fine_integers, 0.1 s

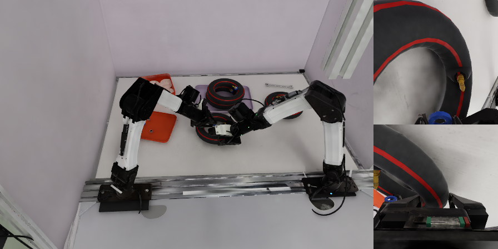R 242 3 33, 25 58 -77, -93 -9 -36, 43. L 315 29 63, 7 -77 -63, -19 -63 75, 19. Camera -560 187 939, 71 -3 -71, -4 -100 0
24198,322,3285,-19171,15578,2460,4343,31514,2873,6318,22550,-1794,1844,1945

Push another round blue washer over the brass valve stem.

23679,914,2528,-19253,15076,3107,3240,32012,1293,7571,21991,-2090,2145,1500
